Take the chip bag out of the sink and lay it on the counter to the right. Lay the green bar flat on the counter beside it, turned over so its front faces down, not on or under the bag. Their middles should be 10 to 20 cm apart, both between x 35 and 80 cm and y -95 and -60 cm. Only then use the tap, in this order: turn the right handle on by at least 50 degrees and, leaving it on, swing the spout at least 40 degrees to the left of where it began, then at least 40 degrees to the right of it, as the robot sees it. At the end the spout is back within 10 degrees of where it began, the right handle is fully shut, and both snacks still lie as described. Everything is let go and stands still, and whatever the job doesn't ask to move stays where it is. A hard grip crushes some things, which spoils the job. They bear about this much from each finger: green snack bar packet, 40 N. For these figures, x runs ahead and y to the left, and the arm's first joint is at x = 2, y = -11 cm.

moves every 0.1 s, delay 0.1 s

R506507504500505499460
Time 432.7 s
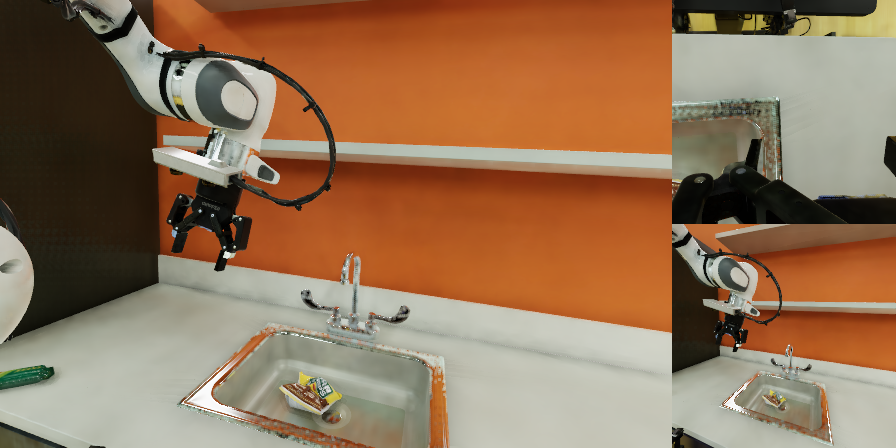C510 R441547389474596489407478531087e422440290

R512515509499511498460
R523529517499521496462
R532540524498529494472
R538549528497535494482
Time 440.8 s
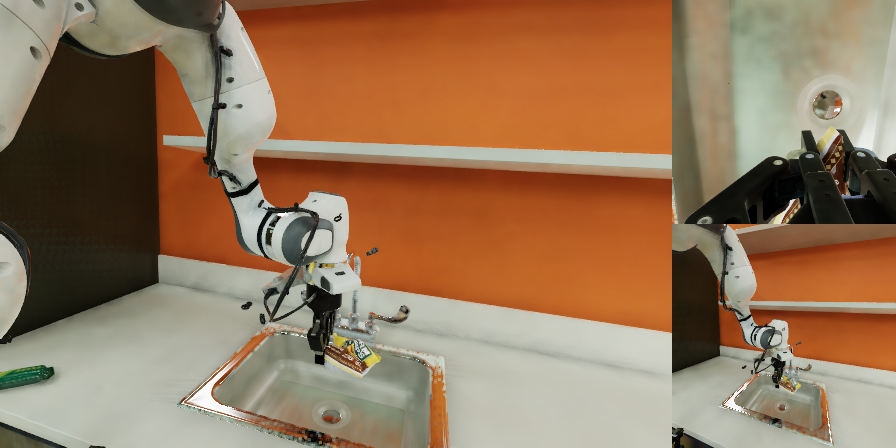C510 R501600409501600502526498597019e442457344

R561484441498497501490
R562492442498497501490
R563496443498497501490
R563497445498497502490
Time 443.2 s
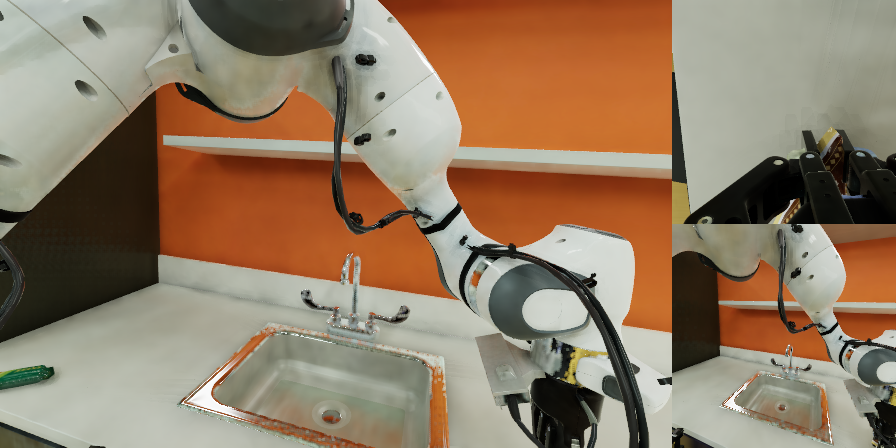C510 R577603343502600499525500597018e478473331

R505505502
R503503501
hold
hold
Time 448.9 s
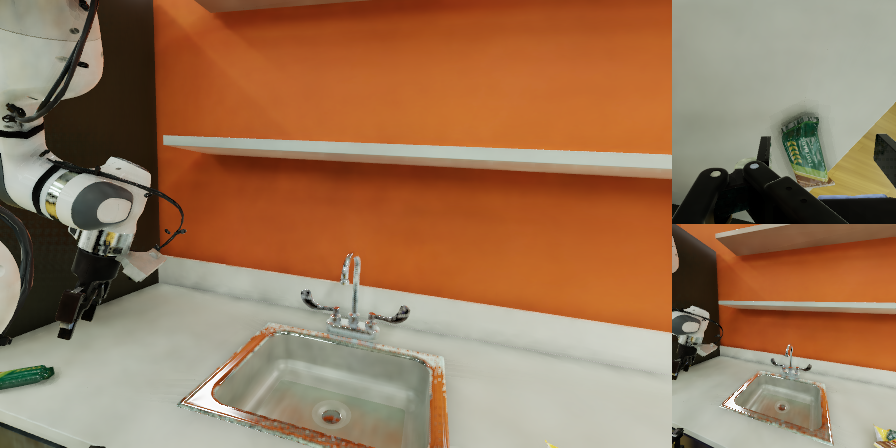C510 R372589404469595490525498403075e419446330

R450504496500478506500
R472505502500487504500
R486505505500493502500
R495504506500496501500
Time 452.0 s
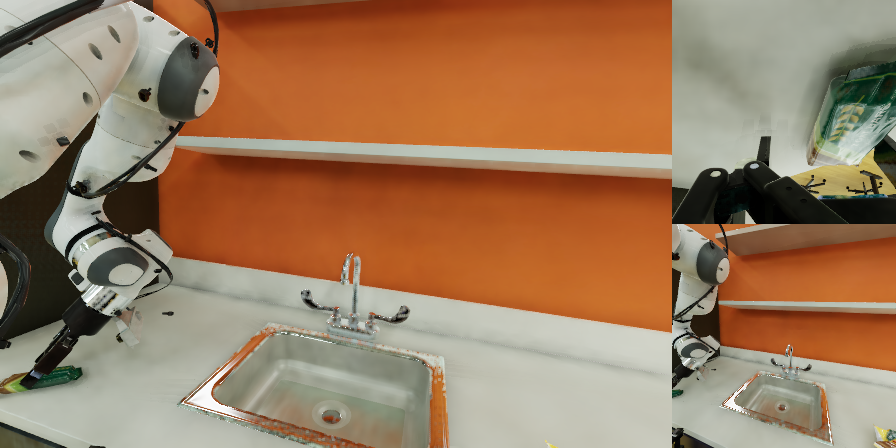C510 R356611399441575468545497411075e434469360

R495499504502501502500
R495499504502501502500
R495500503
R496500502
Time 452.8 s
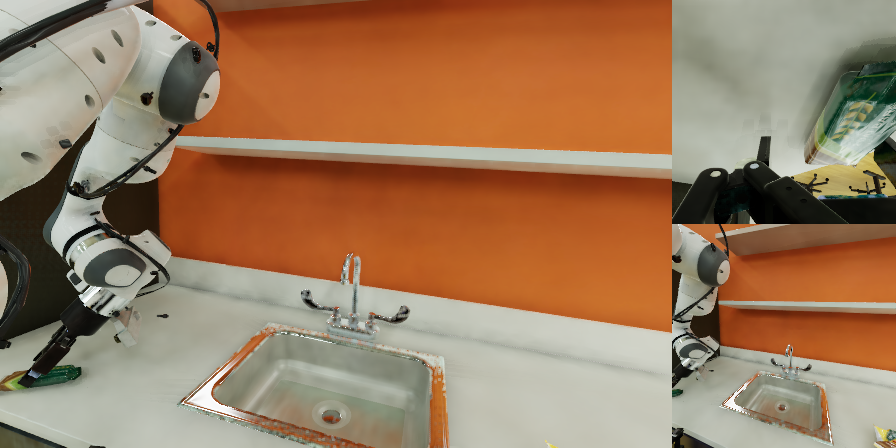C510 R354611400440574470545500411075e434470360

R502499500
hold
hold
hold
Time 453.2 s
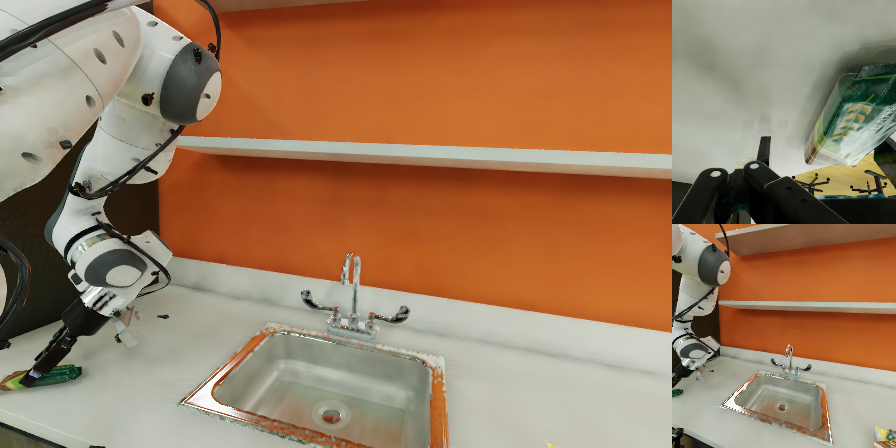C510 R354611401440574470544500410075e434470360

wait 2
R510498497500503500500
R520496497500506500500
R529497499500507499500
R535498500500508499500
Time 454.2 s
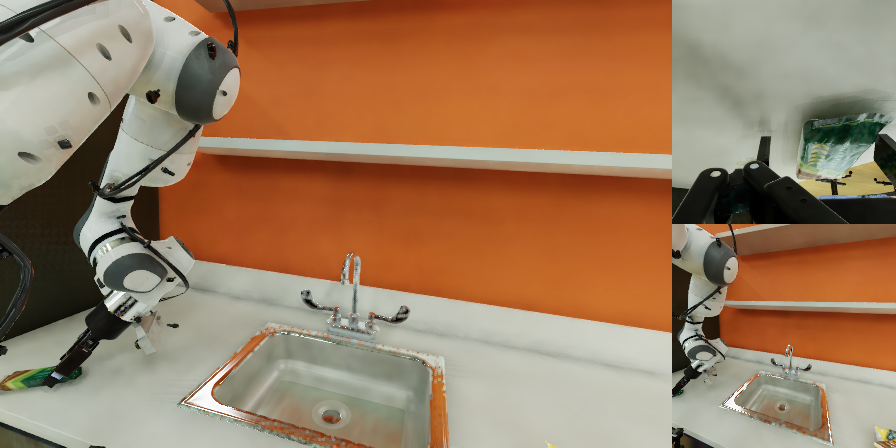C510 R365611403435572476534500406075e441469358

R507496497
R505496496501499497500
R505496496501499497500
R505496496501499497500
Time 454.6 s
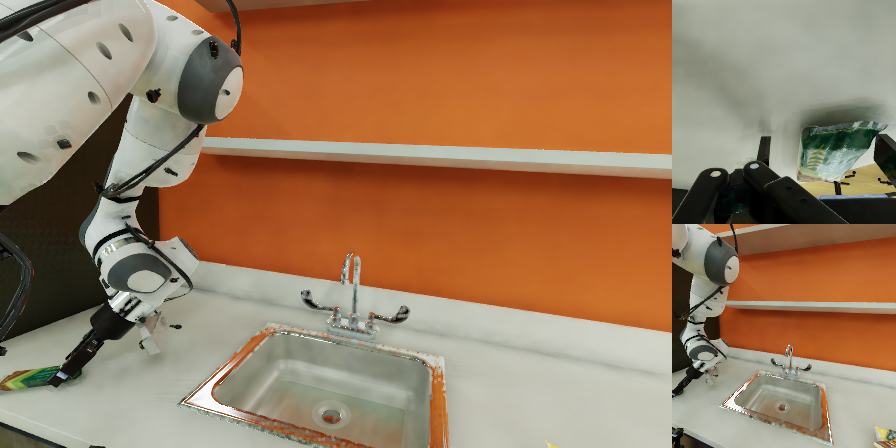C510 R367611403435572477533500406075e442469358

R505497496
R503498497
R502499498
hold
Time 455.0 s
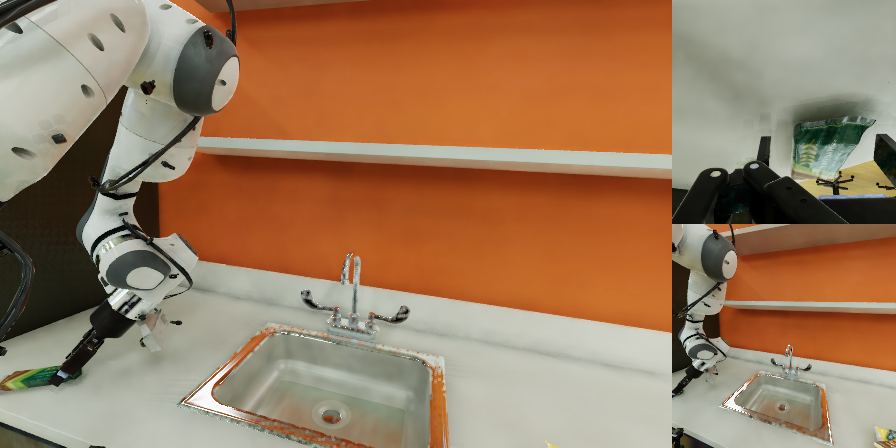C510 R368610402437574477534500406075e441467356

hold
R500502501
R500502501
R499502501
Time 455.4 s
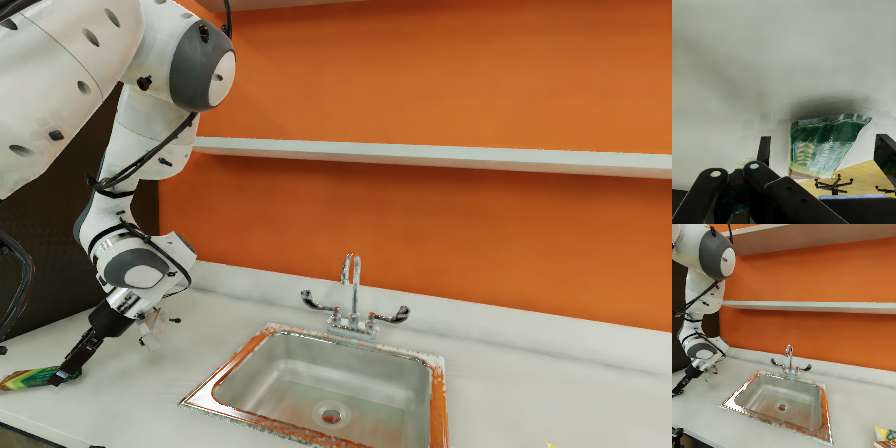C510 R368610402437575477534500406075e440466356

R499501502
R498501501
R498501501
R498501502
R499501502499501501460
R499501502499501501460
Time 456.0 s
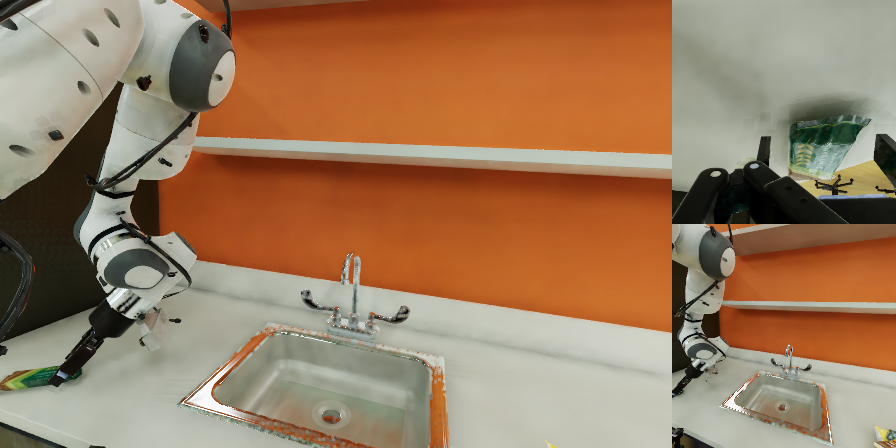C510 R368610402437575477534500406074e440466356

R499501502499501501460
R498501502500500501460
R498501502500500501460
R498501501500500501460
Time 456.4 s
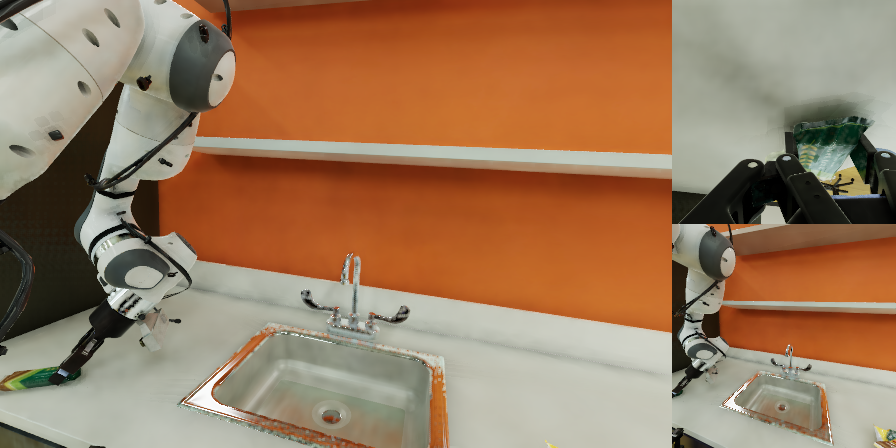C510 R368610402437575477534500406042e440466356

R498501501500500501460
R498501501500500501460
R499501501500500501460
hold
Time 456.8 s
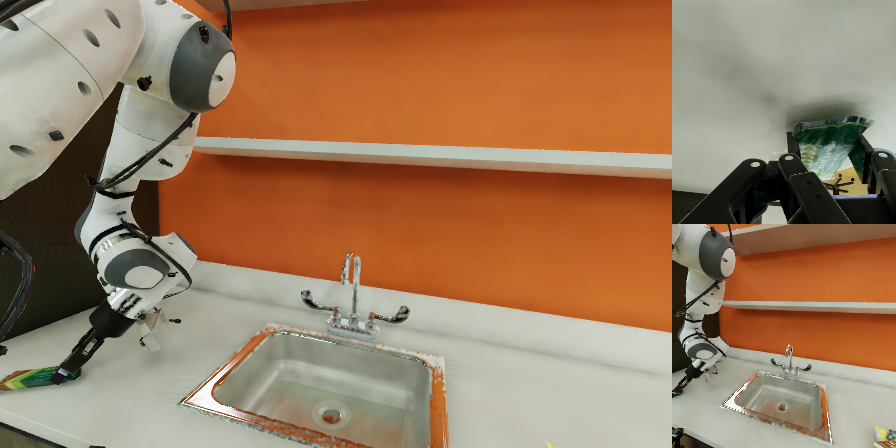C510 R368610402437574478534500406041e440466356

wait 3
R501487499
R502474500500500500490
R520456502501501496490
R539440503502502492490
R563433504503503486490
R580432500504503482490
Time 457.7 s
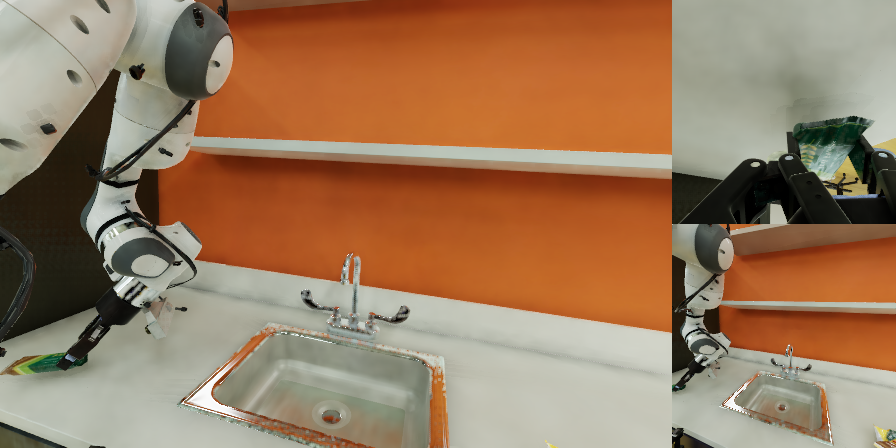C510 R371603407437575480532502405041e440462351

R589437494504503478490
R593443490503503477461
R596453488503504475461
R598461487503505475461
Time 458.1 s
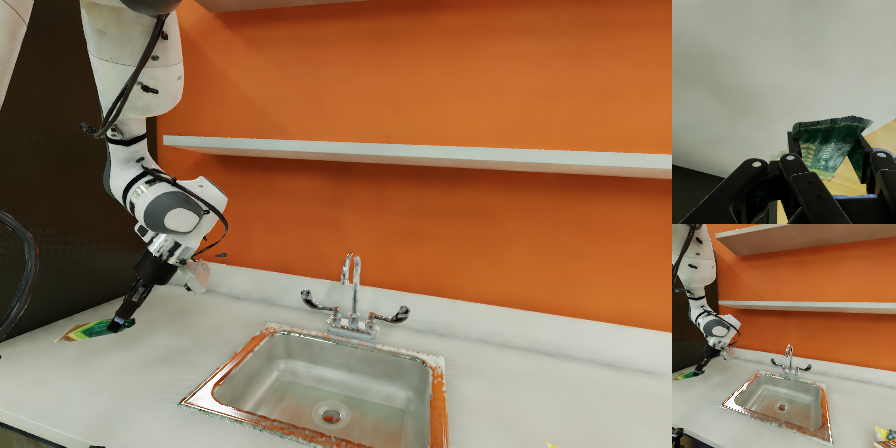C510 R391588412447583487530504405039e434450336

R599474486503505475490
R599483486502506475490
R599491486502506476490
R598496489503506476490
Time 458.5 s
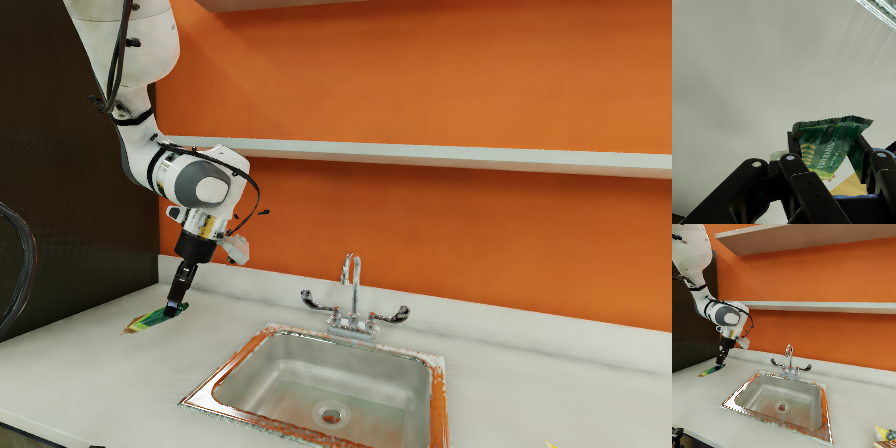C510 R423579413468595493526502403039e429444324

R598498490504506475490
R597499491504507475490
R595498490504507475490
R594498490504507476490
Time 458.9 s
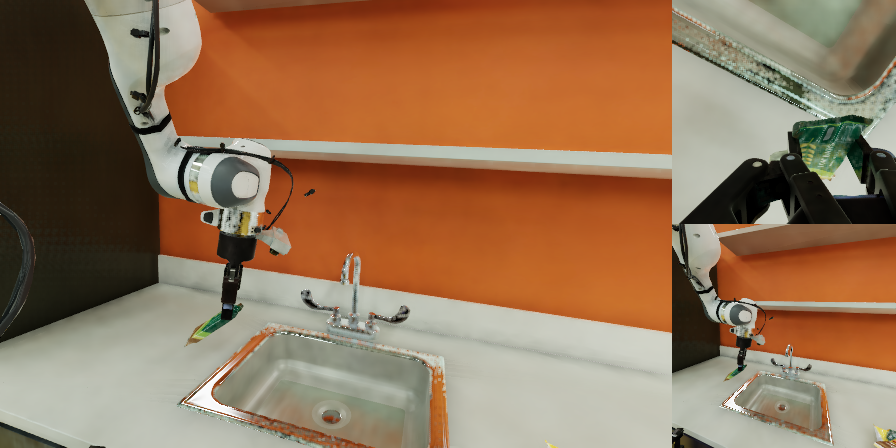C510 R452579413491600498521500402038e432444322

R593499490504506476463
R593500491504506477463
R592501491504507477463
R592501492504507478490
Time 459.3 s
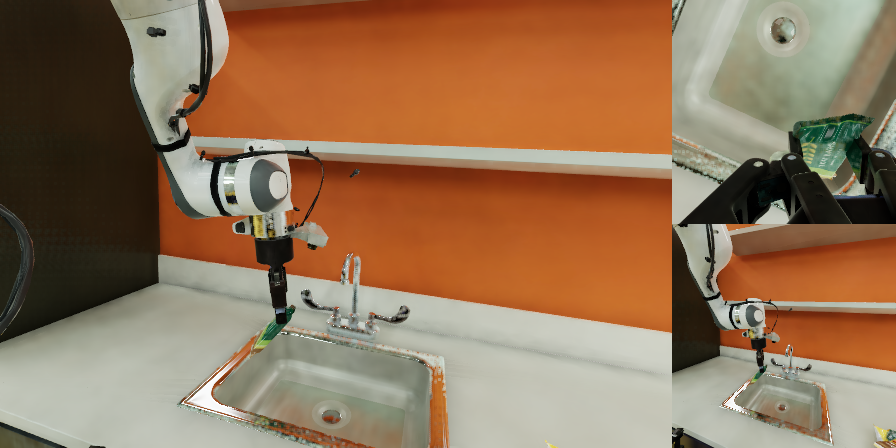C510 R481579410515599501516499401038e436444322

R592500494504507478490
R593500494504506478490
R594500494504506478490
R593500494504506477490
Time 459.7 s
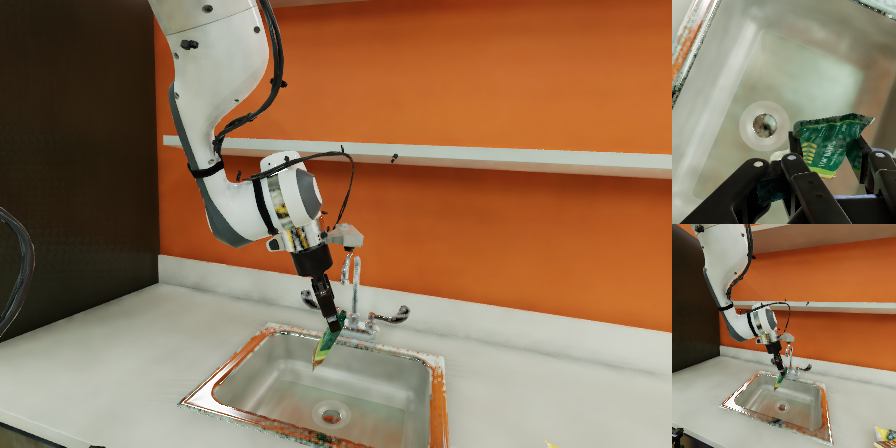C510 R509580407538593502511498401038e444447325

R593500493504506477490
R592499494504506477490
R591499494504506477490
R592498493504506477490
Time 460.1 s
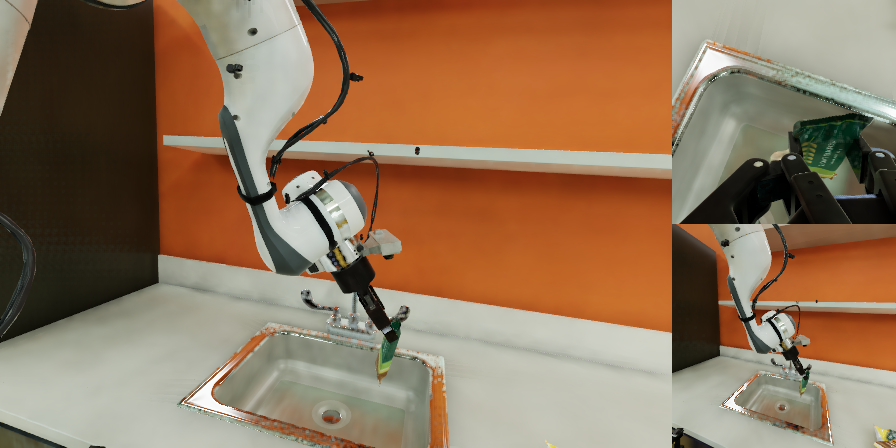C510 R537580402558581500505497400038e452452329

R593498491503506476490
R594497489503506476490
R595497487502506475490
R595496486502506474490
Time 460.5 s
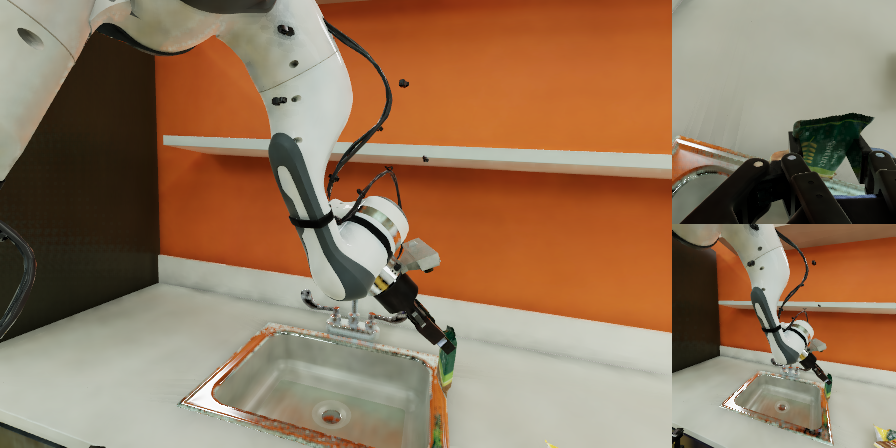C510 R563581396575566498499498400038e461460336

R596495484501505474490
R595495484501505474490
R593495484502505475490
R591495484502504475490
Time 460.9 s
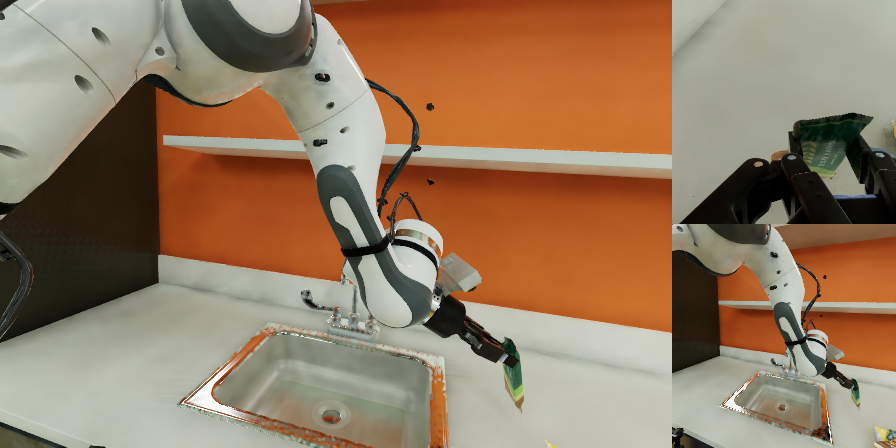C510 R590582388588547492493497400038e469472342

R578503488502503480490
R565510491502502484490
R539516497503501490490
R518518501503500493490
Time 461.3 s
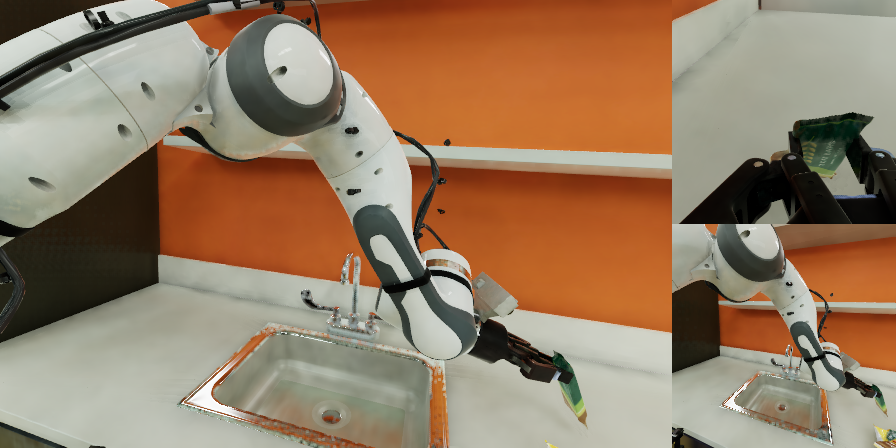C510 R609585383594531489489497401038e477485346

R498514504503500495490
R486509505503500496490
R478507506503500497490
R471512504504500498490
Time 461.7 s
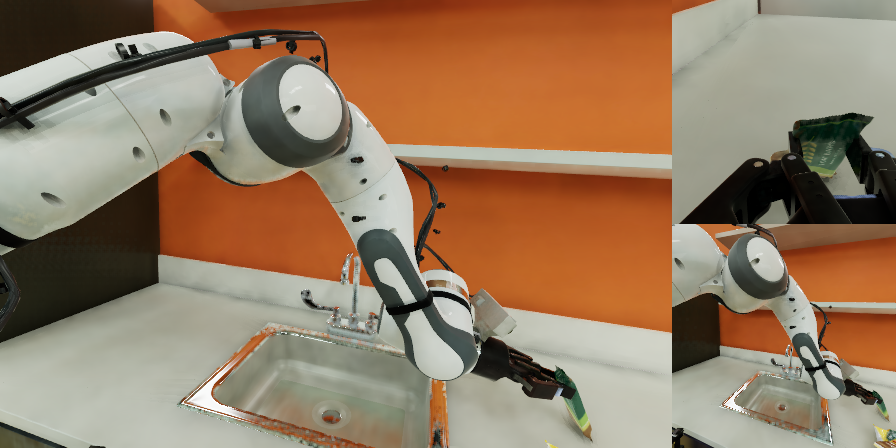C510 R610592384596527488489497401038e479492349

R468518502504500499490
R467522500503500500490
R470523498503500502490
R474523497503500503490
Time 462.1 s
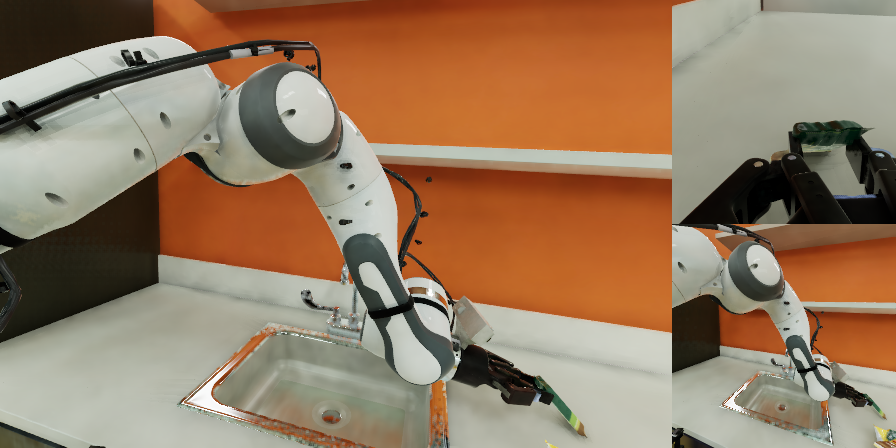C510 R603596386596526489489497401038e476492351

R483514495504501502490
R489507495504501501490
R493501494503501501490
R494498494
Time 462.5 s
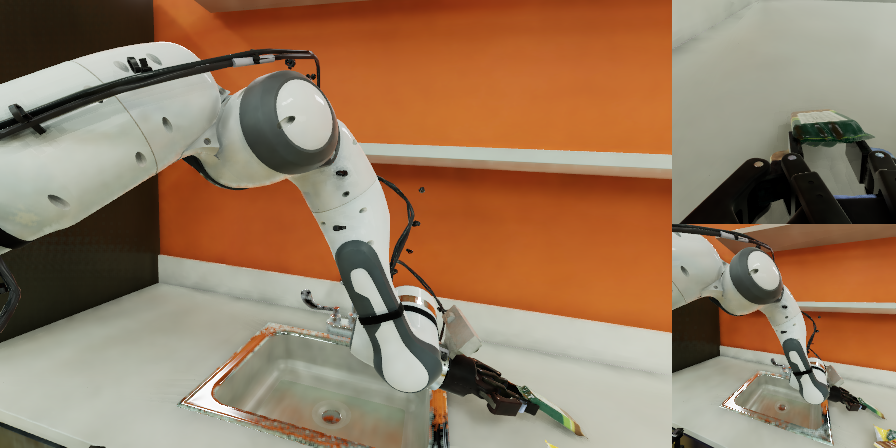C510 R598603387595529489490498401037e476494353

R495498494
R495498494
R495497494
R496496494
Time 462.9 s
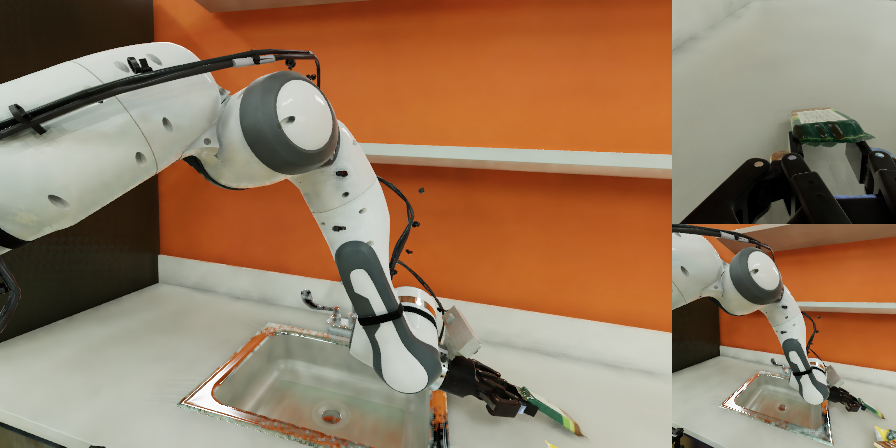C510 R598603387595529489489499401037e475493353

R497495495
R498495497
R500495499
R501496500
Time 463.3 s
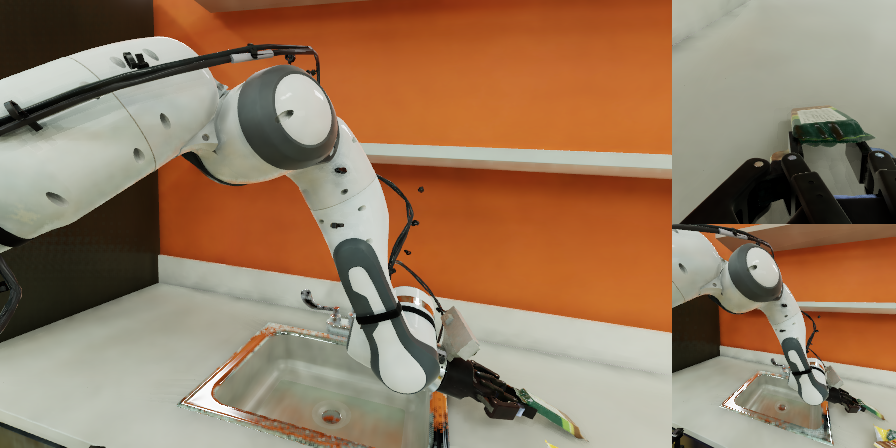C510 R596603385595530489489500401037e475492352

R502496501
R503497501
R503497502
R503498502
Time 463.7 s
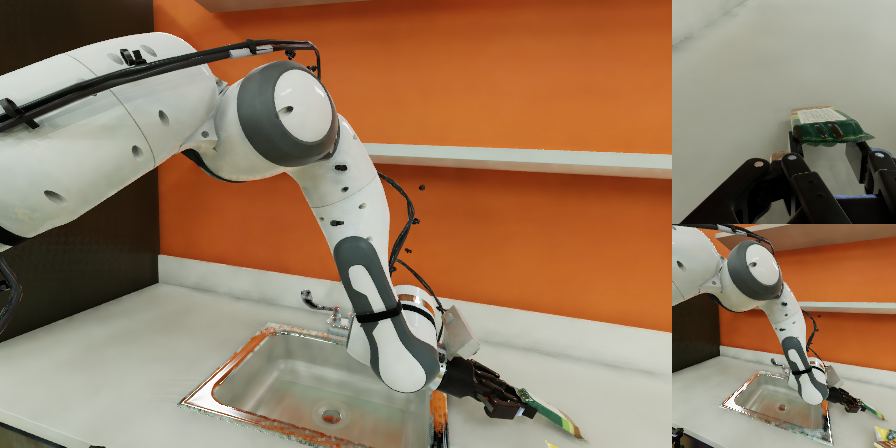C510 R596603385595530489489500401037e475491352

R502498502
R502499502
R502499502
R502500502
R502500502
R501500502
R501500502
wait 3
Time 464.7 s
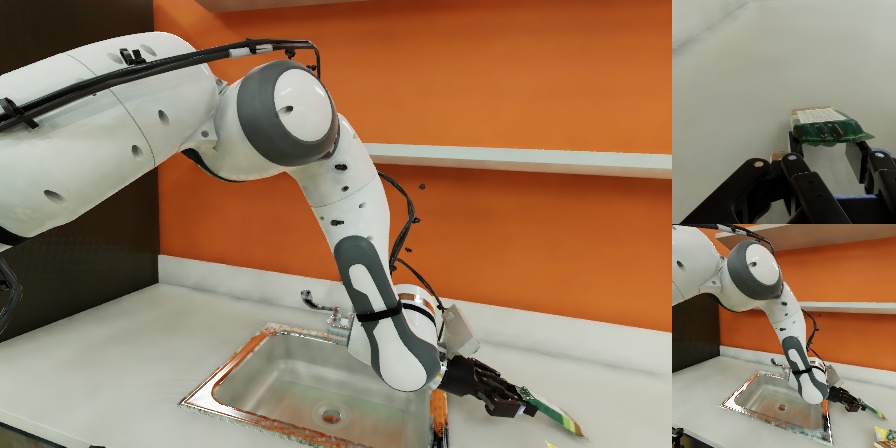C510 R597602385595529489489500401037e475491352

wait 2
R501501500500500500525
R501500500500500500525
R495491501500500505525
R489483501501500510518
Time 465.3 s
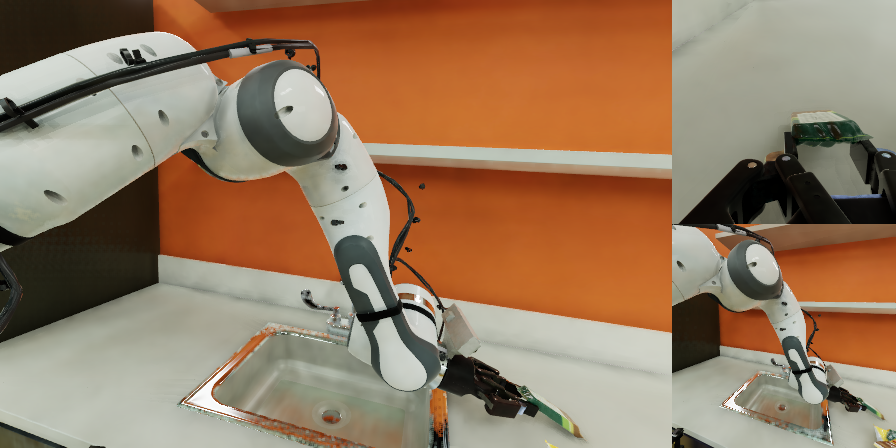C510 R597602385595529489489500401048e475490352

R478472501505504518509
R468463498508509526500
R461462496511515529500
R456464495513518530500
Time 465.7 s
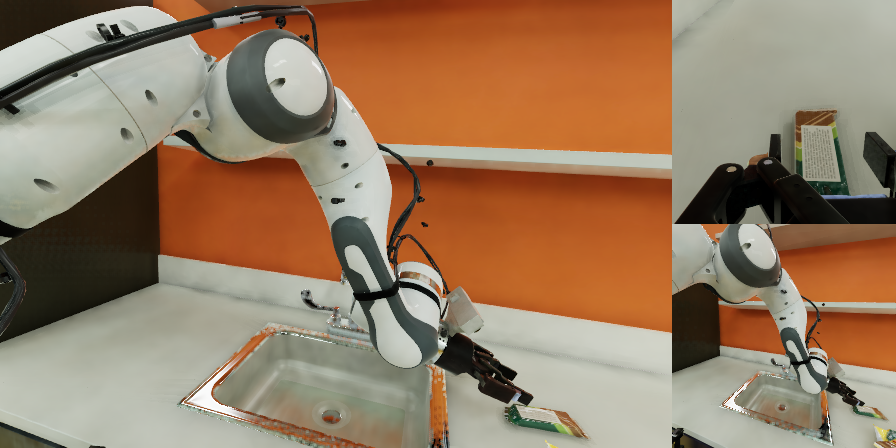C510 R594595388589543486483502401062e474484348

R453473495514520529500
R452482495515521528500
R453488495515522527500
R455489494514524526500
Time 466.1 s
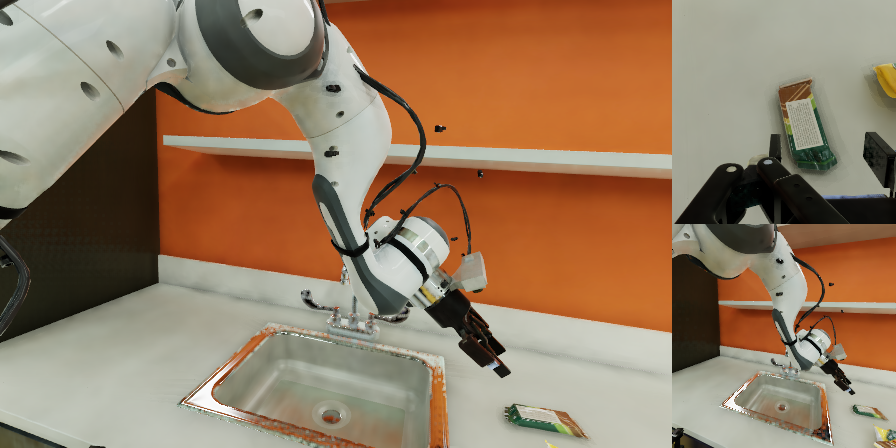C510 R584586389570568477462509408062e471472340

R456488496514525525500
R457486499515525524500
R459484504516525522500
R462483508517526521500
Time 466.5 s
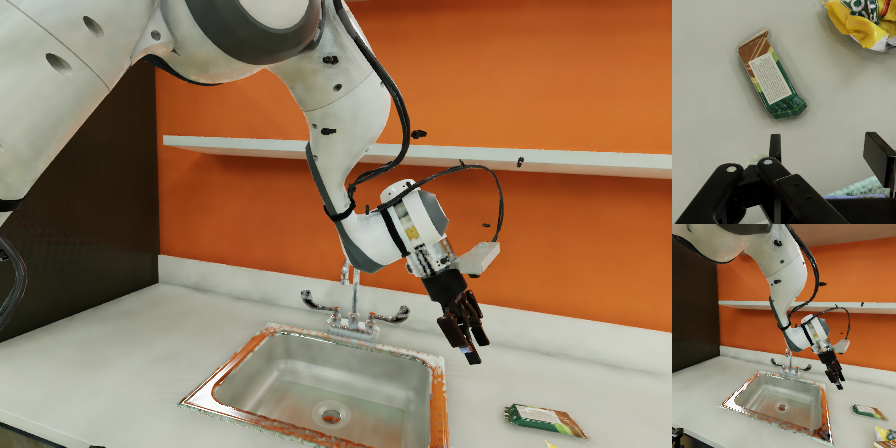C510 R572582390545586475438509422062e470466335

R464482513519526519500
R465482517520527517500
R466482521520527514500
R466481524521529513500
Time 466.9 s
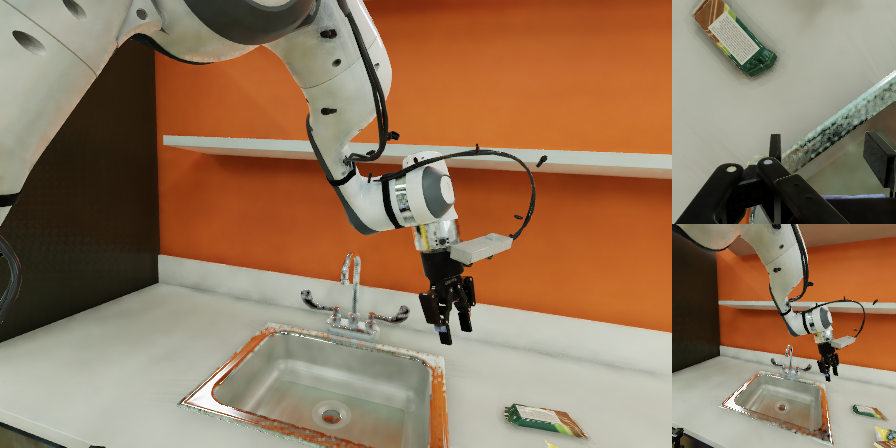C510 R562577395522596484419510442062e469463331

R466481529521530510500
R466481531522531508500
R466481532522532506500
R466482533523532504500
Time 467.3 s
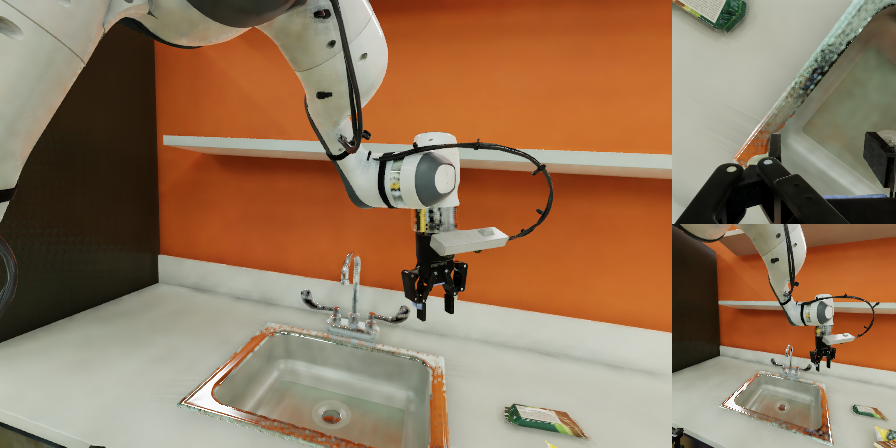C510 R554571405510599502406510468062e467460328

R466482532524532503500
R466482531524533503500
R466481529523533503500
R467481527523533504500
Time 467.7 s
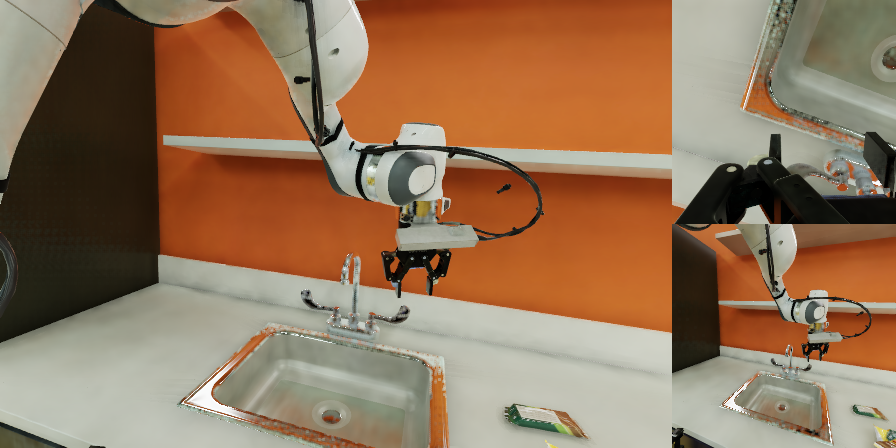C510 R546565419511597523401511499062e462456327

R468481526522532504500
R470482524521531503500
R475486517516526503500
R479489511513521502500
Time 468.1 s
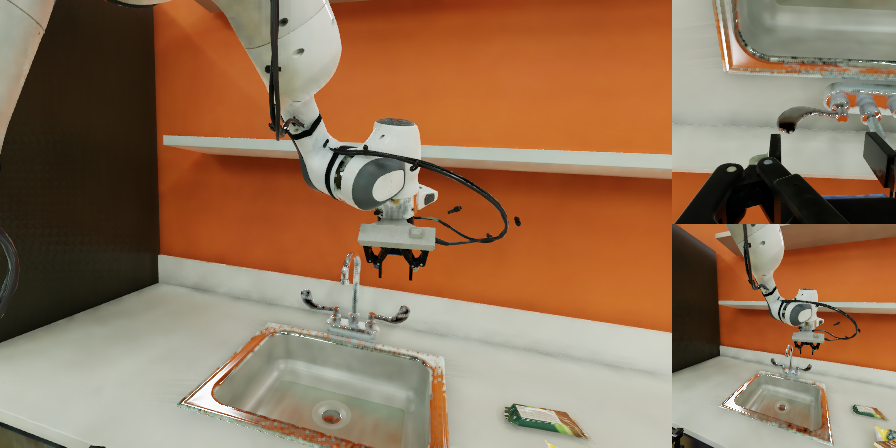C510 R538559430517590540404505529062e457453326

R487493502508514502500
R493496496505510501500
R497498492502507501500
R498499492502506501500
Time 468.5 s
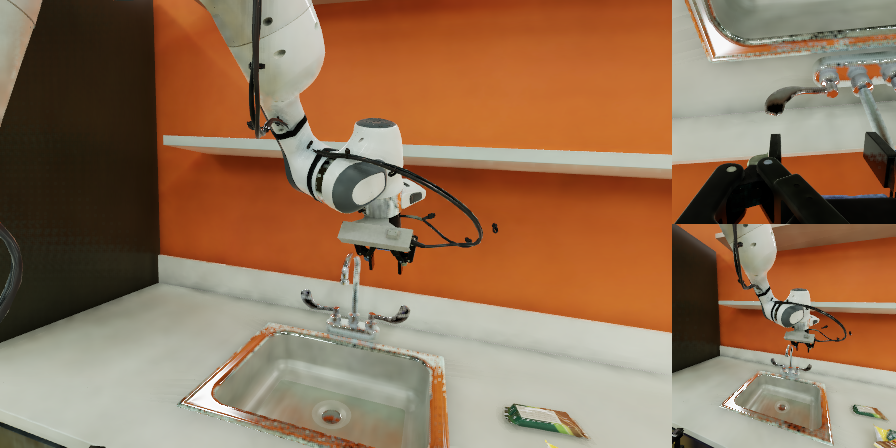C510 R534557434520587545408501539062e454452326

R499500492501505501500
R499500492501505501500
R499500493501504500500
R498499495
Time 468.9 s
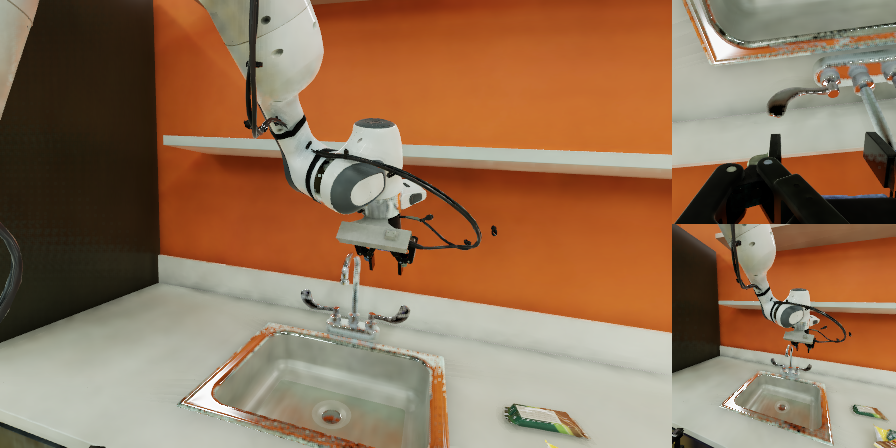C510 R534557433521587545409500542062e454451326

R498499497
hold
hold
hold
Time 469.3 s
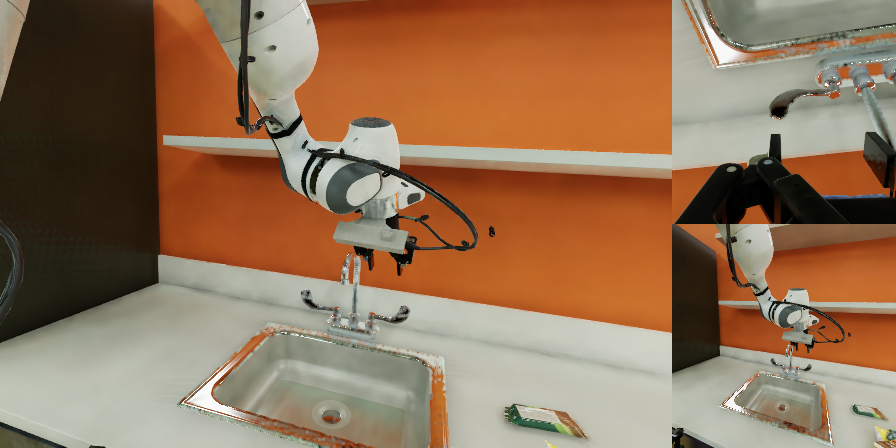C510 R533557432522586545410500544062e453451325

R501501502
R501501502
R501501502
R501501502
R501501502
R501501502
R501501501
R509508510500500500460
R517515518500500500460
R533529535500500500460
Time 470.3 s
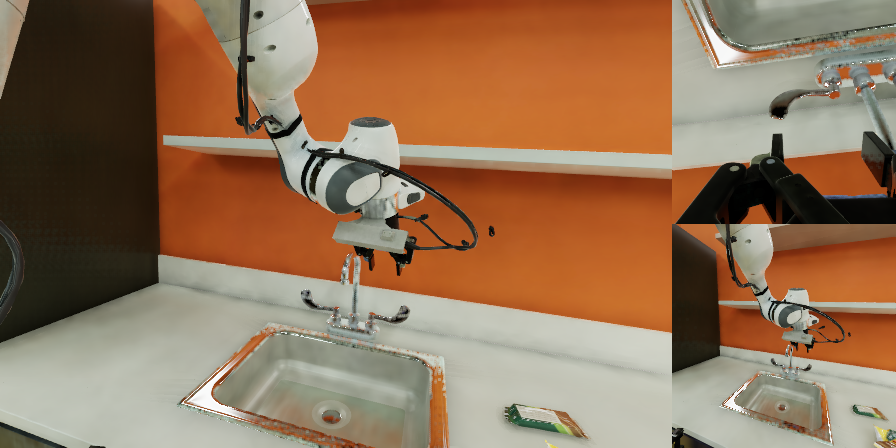C510 R534557432522586545410500544055e453451326

R546540550500500500460
R557550561500500500460
R562556567500500501470
R556555560500500501480
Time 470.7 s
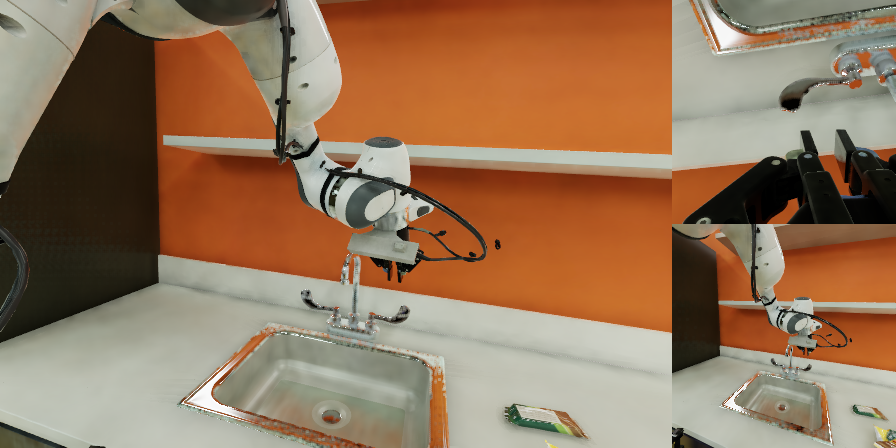C510 R543566442523586545410501544016e462460334

R549552552500500501490
R536548539
R526545529
R514537513
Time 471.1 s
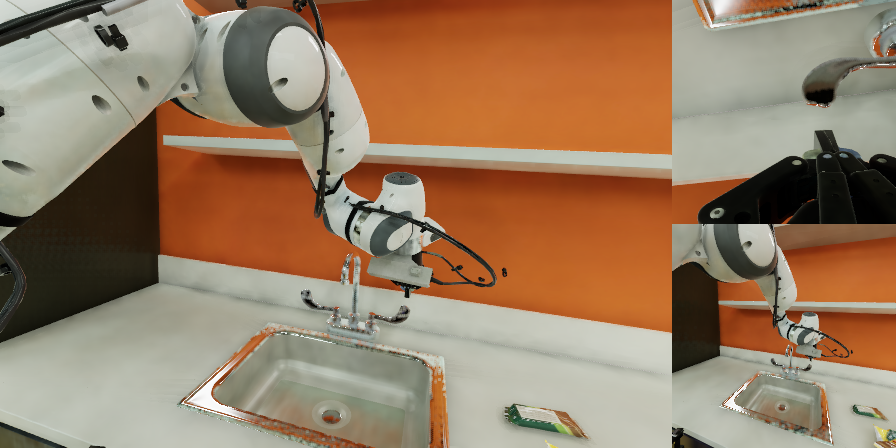C510 R554581455522586546410500544000e472478345

R506530499
R499517486
R494507477
R486503471
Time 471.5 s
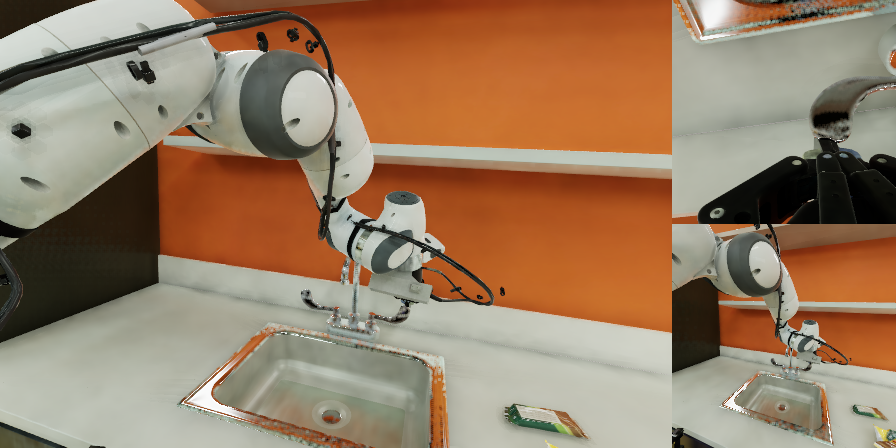C510 R555589456522586545410499544000e474484348

R477501465
R468499465
R462498466498498501500
R457497470498498501500
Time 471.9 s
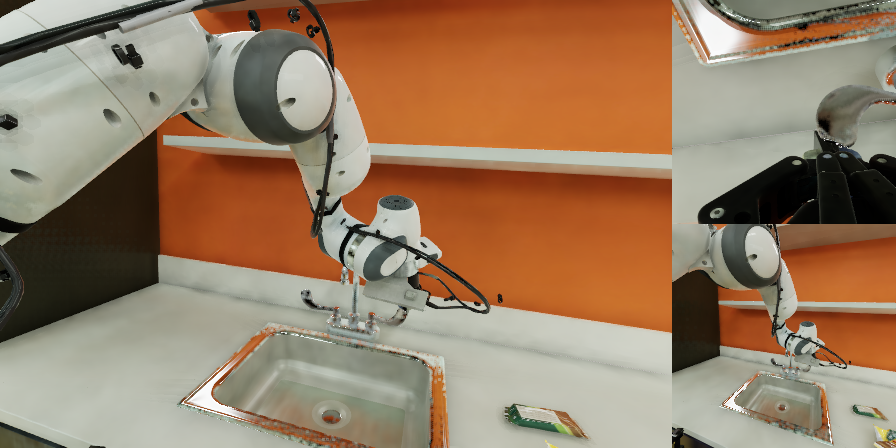C510 R553590451524585546411500546000e474481346

R454497474498498502500
R455497478
R457497482
R468485480
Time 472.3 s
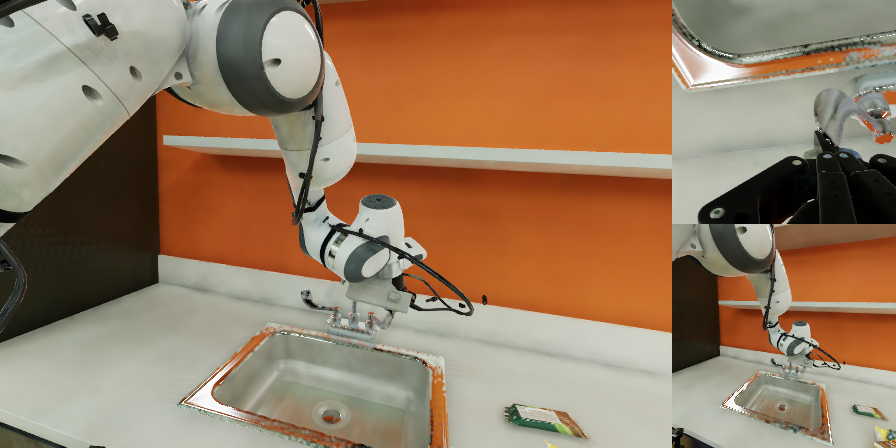C510 R541590446523586546410501544000e470473343

R478474477
R475456469
R467442462498501502500
R448437459497500503500
